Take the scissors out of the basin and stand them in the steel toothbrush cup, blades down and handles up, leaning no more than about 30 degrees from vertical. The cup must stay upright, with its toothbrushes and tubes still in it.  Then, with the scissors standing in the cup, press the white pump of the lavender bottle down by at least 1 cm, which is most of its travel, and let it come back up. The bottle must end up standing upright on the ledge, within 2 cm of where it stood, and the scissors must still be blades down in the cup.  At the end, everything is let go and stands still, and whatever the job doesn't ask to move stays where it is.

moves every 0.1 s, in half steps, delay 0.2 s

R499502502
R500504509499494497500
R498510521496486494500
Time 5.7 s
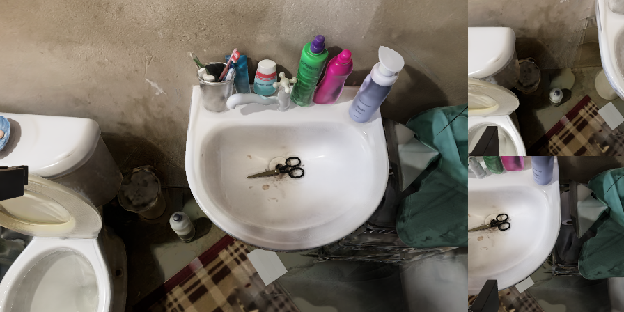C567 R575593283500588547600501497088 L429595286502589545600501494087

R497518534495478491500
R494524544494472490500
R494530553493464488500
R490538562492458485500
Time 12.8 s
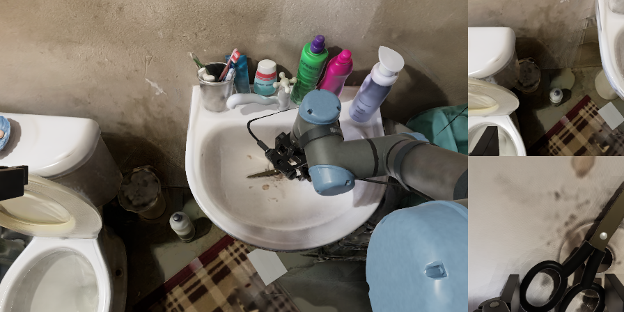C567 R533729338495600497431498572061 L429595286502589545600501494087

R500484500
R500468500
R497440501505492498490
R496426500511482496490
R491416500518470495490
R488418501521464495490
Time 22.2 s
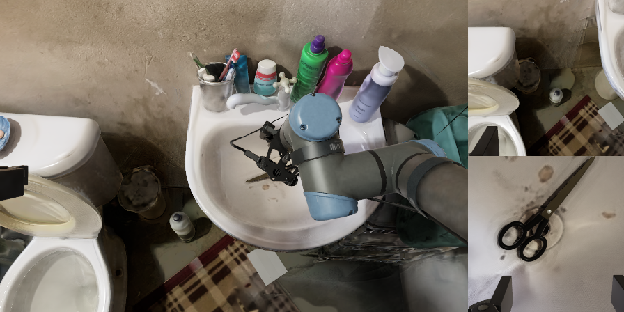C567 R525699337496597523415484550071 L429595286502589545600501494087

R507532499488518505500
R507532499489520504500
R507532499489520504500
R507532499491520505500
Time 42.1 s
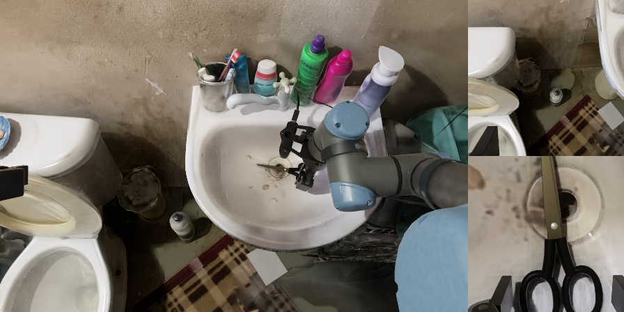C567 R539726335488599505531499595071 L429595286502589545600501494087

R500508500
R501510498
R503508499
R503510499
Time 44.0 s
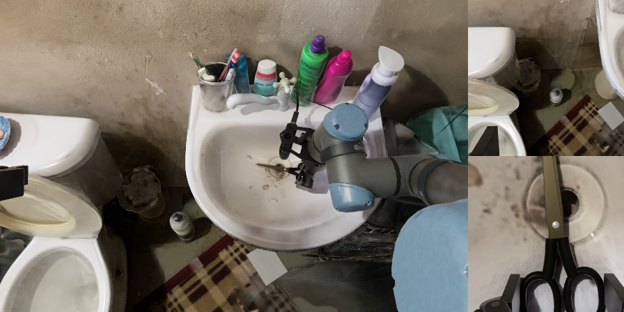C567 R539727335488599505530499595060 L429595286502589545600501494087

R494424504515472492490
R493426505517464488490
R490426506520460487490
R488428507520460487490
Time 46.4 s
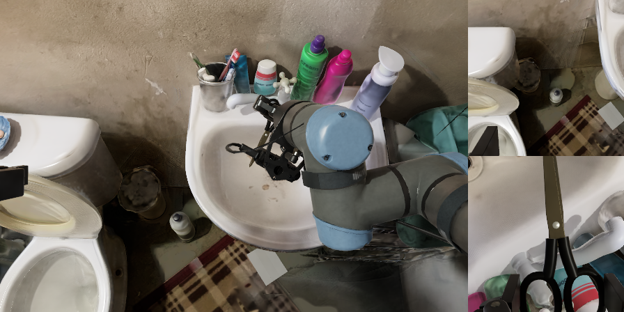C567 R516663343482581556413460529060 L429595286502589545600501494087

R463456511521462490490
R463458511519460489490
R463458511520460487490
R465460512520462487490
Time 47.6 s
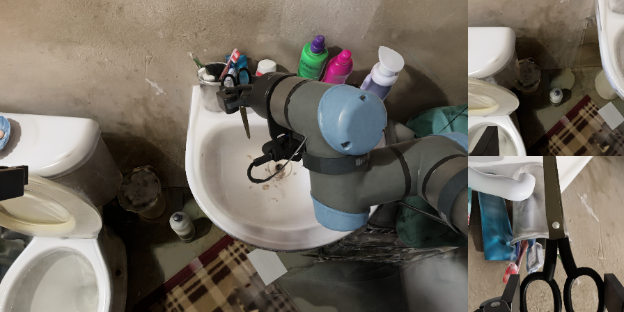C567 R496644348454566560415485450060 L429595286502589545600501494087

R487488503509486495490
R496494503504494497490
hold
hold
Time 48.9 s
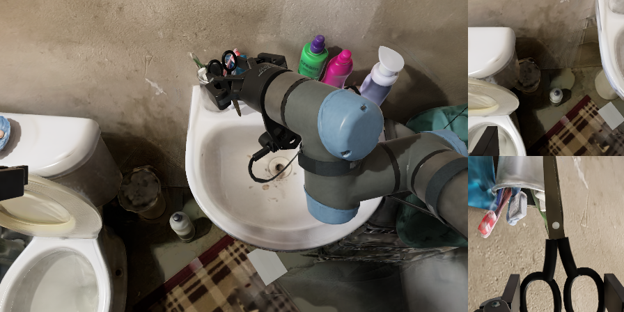C567 R490636353447551568420495441060 L429595286502589545600501494087

R479468525532514520490
R481472524529514519490
R486478524523512516490
R494492526515508510490
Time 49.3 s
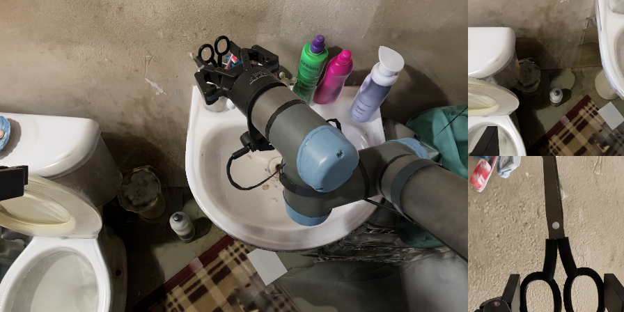C567 R486630357449528581415496448060 L429595286502589545600501494087

R499502529508504506490
R503510526
R505512525
R505518518
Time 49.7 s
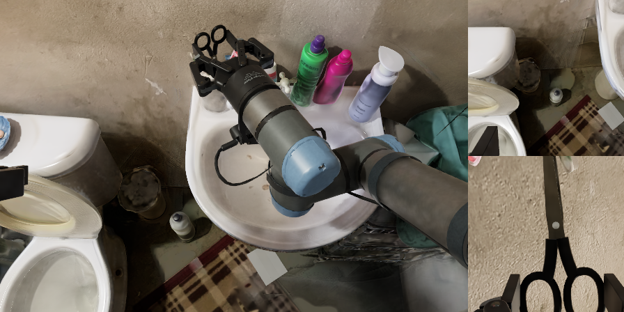C567 R485628362451517586413495451060 L429595286502589545600501494087

R503524513
R501530507
R500530504
R501532503
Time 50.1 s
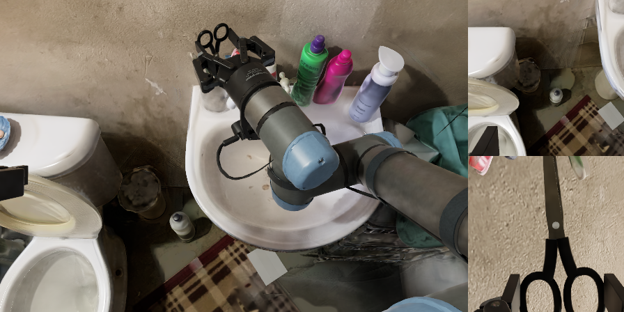C567 R486631365451517586413494452060 L429595286502589545600501494087

R500532500
R500534500
R499534502
R501534503
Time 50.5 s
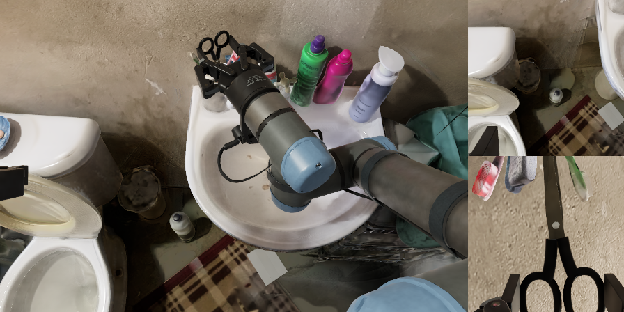C567 R486636365451517586413494452060 L429595286502589545600501494087

R501532503
R502532501
R499534502
R499532502
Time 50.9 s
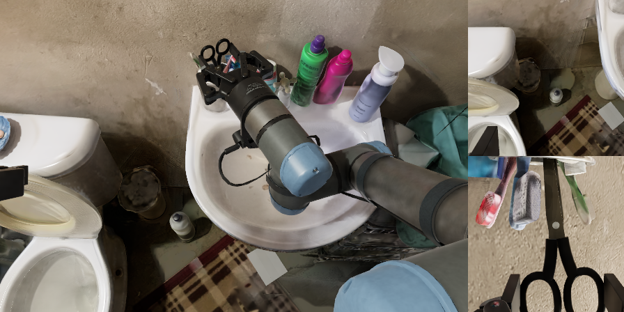C567 R486642365452517586413494452060 L429595286502589545600501494087

R499530502
R500522500
R500520500
R500518500
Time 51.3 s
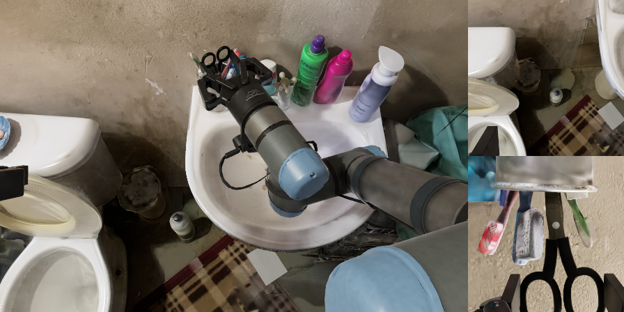C567 R486647366451517586413494452060 L429595286502589545600501494087

R499522502
R499514502
R499514502
R500514500
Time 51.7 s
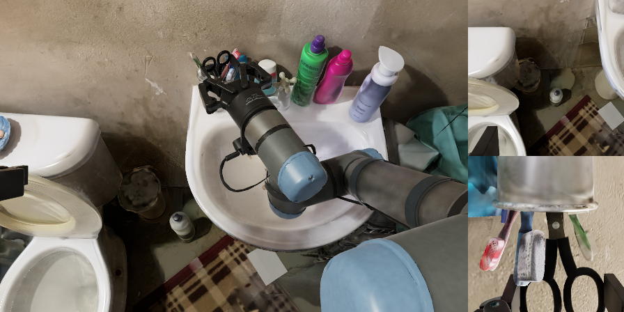C567 R486650366451517586413494452060 L429595286502589545600501494087

R500516500
R500514500
R502512501
R502512501
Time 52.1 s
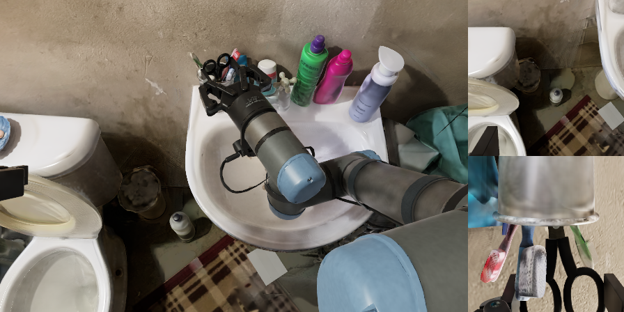C567 R486652366451517586413494452060 L429595286502589545600501494087

R500512500
R500512500
R499510502
R499508502
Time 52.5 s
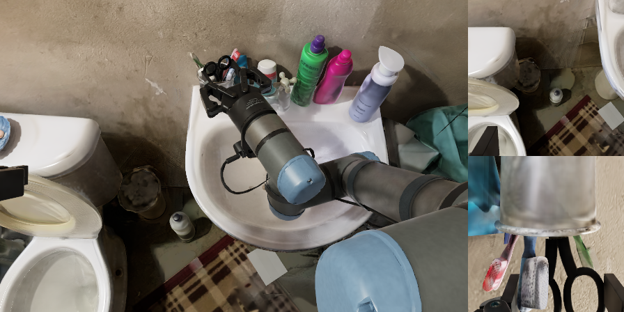C567 R486654366452517586413494452060 L429595286502589545600501494087

R500508500
R500508500
R500508500
R500508500
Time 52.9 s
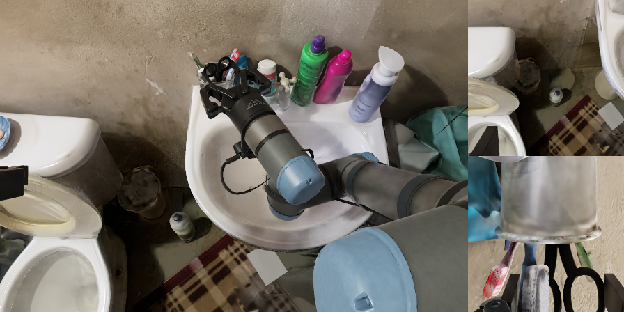C567 R486655366451517586413494452060 L429595286502589545600501494087

R500508500
R500508500
R500508500
R500508500
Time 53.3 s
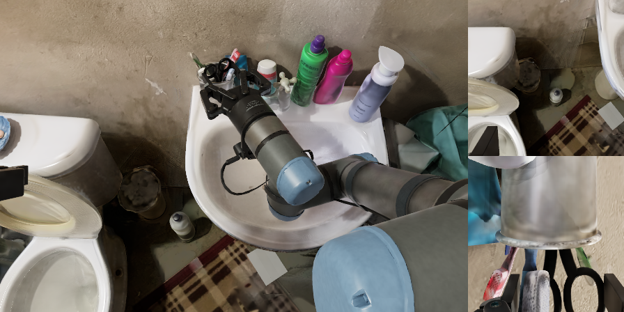C567 R486656366451517586413494452060 L429595286502589545600501494087

R500508500
R500508500
R500508500
R500508500
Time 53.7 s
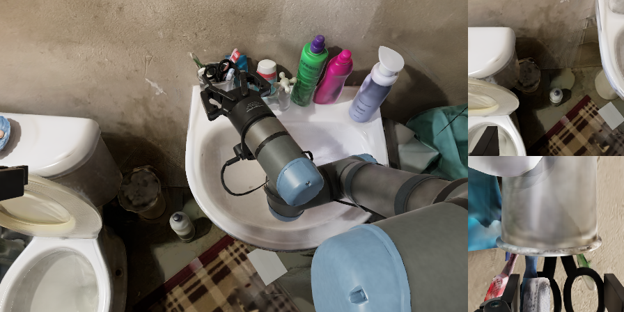C567 R486657366451517586413494452060 L429595286502589545600501494087

R500506500
hold
hold
hold
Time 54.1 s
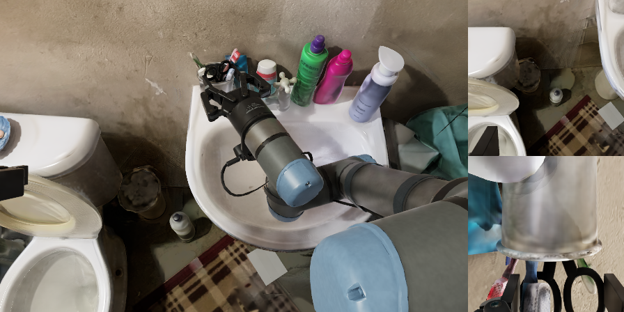C567 R486658366451517586413494452060 L429595286502589545600501494087

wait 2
R500500500500500500514
R500498500500500500511
R500498500500500500511
R500498500500500500507
R504482491
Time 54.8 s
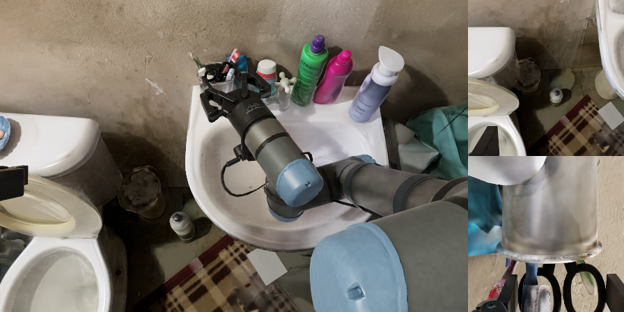C567 R486658366452517586413494452067 L429595286502589545600501494087

R510468485
R520442465490500493500
R527430455479502488500
R541420453470504480460
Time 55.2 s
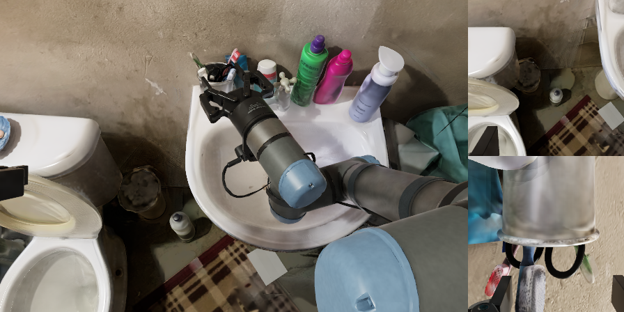C567 R487654364452518586413495452071 L429595286502589545600501494087

R549426464468506480460
R562434479464506478460
R567442491464506478460
R565454503464506478462
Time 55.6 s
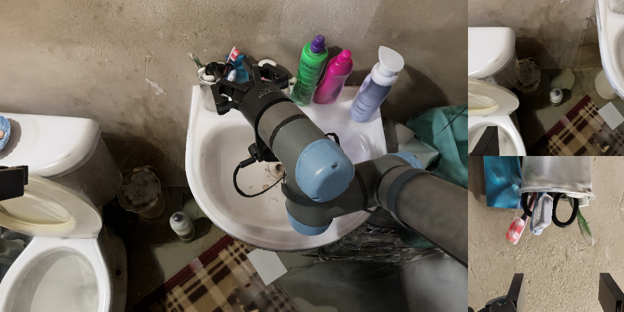C567 R494641357457539581411496455046 L429595286502589545600501494087

R556460508464506478470
R533478505478504487482
R515488501492500494500
hold
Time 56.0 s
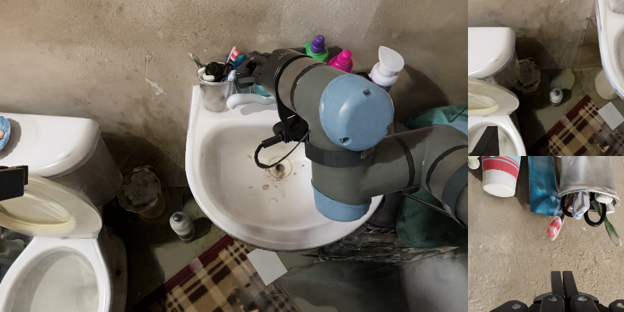C567 R505634357467562571409498459002 L429595286502589545600501494087

hold
hold
hold
hold
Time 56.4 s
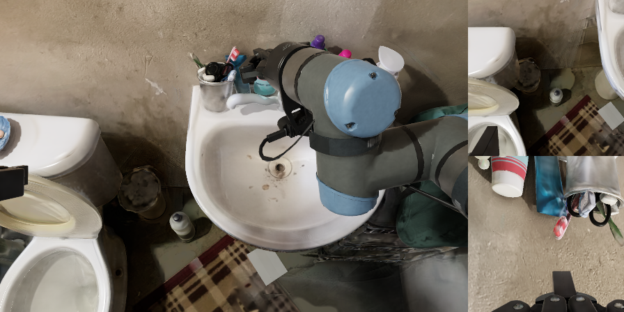C567 R506633357467564570409499458000 L429595286502589545600501494087

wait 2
R529504510498502499500
R604514529496502496500
R699526545491502491500
R769530544488500492500
R782528526489502495500
R748520504492502498500
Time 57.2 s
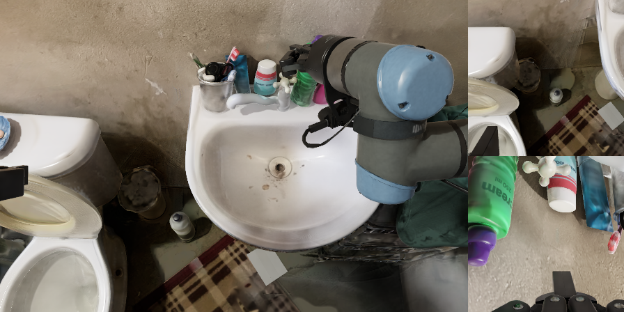C567 R530636362470567568409501459000 L429595286502589545600501494087

R668512494
R576504495
R518500500
hold
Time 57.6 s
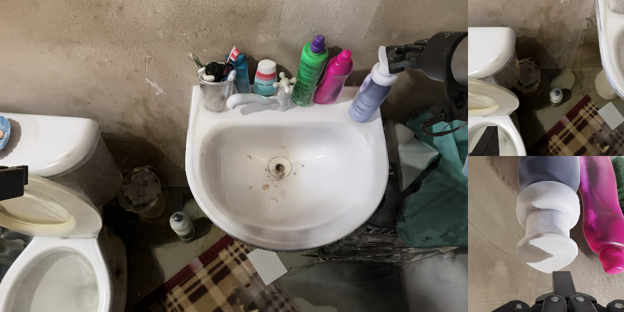C567 R570640364472571565408500460000 L429595286502589545600501494087

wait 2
R498506499
R498516499
R498516499
R500518500
R500518500
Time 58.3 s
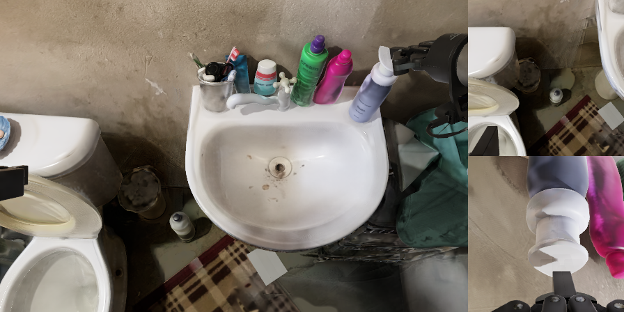C567 R571641364472571565408500460000 L429595286502589545600501494087

R500518500
R500516500
R500516500
R499518497
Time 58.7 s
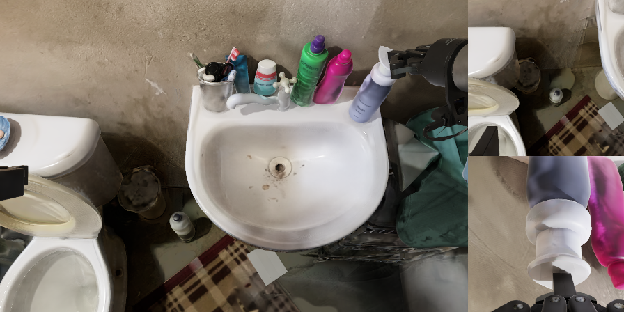C567 R571644364472571565408500460000 L429595286502589545600501494087

R499520497
R499518497
R500518500
R498516499
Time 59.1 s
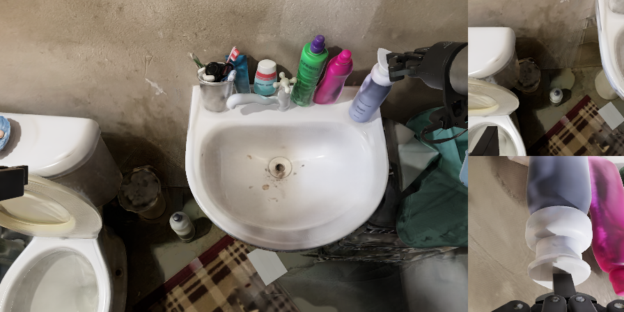C567 R571646364472570565408500460000 L429595286502589545600501494087

R499516497
R499516497
R501514498
R501516498
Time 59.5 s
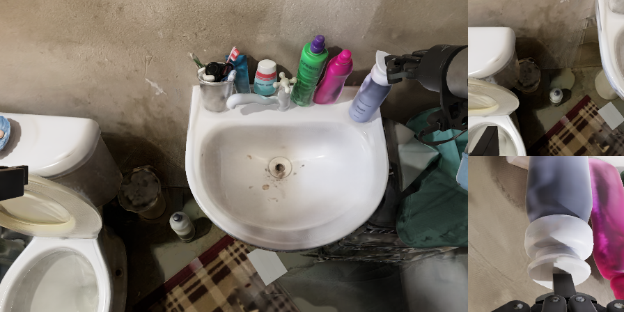C567 R571647364472570565408501460000 L429595286502589545600501494087

R500500500500500500500
hold
hold
hold
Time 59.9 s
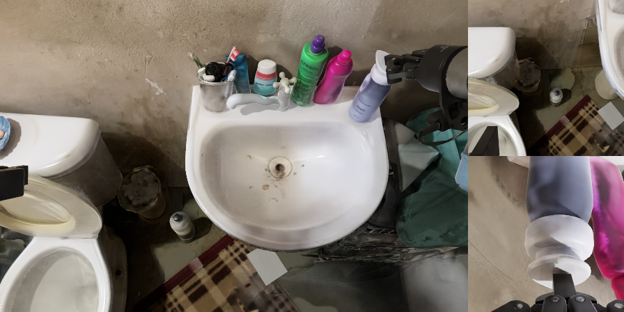C567 R571647364472570566408501460000 L429595286502589545600501494087

hold
R500492500
R501484503
R501468503
R500458500
R501444494500500500540
R504436491500500500540
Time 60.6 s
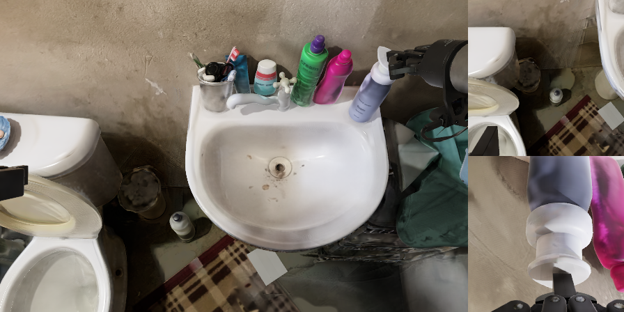C567 R571644365472570566408501460000 L429595286502589545600501494087

R511432478500500500540
R516432468500500500540
R521438453500500500540
R522446446500500500540
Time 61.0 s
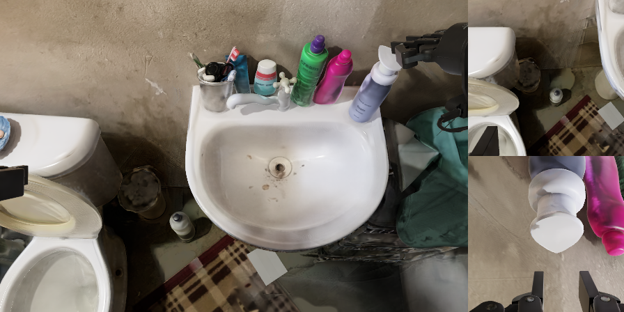C567 R572632362472570565408501460033 L429595286502589545600501494087

R519460452500500500536
R518470460500500500524
R511486478500500500511
R505494489
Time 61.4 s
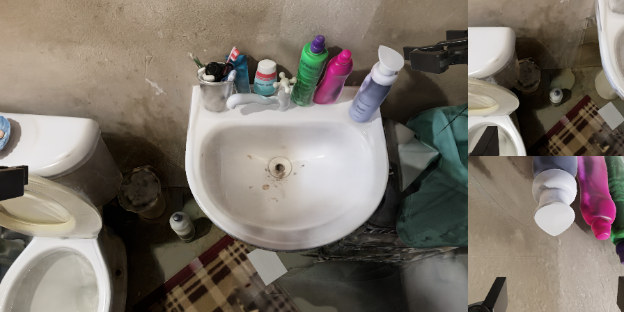C567 R576623353472570565408501460082 L429595286502589545600501494087

hold
hold
hold
hold
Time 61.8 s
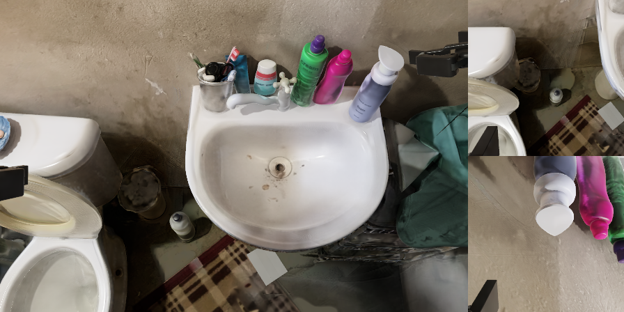C567 R577621351472570566408501460088 L429595286502589545600501494087

hold
hold
hold
hold
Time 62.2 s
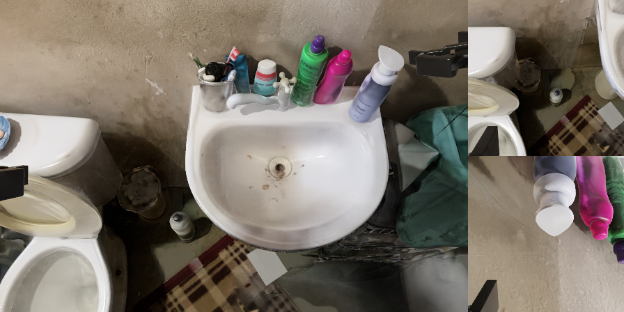C567 R577622351472570565408501460088 L429595286502589545600501494087

hold
hold
hold
hold
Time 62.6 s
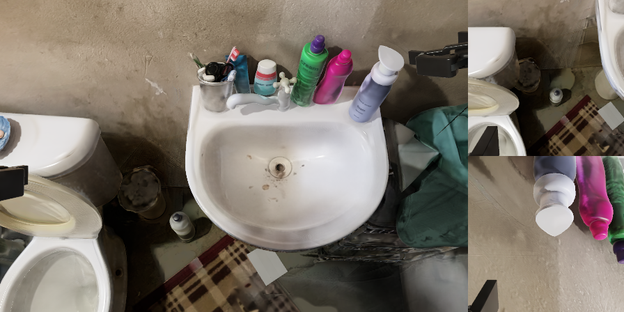C567 R577622351472570565408501460088 L429595286502589545600501494087

hold
hold
hold
hold
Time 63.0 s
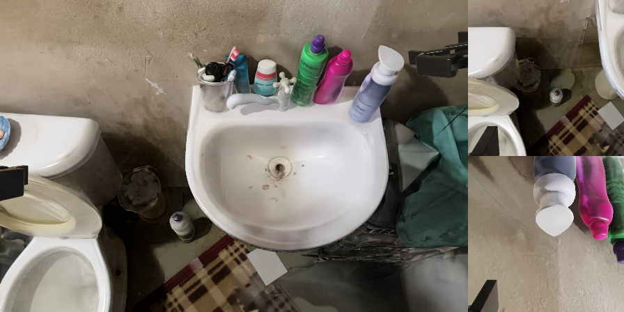C567 R577622351472570565408501460088 L429595286502589545600501494087

done
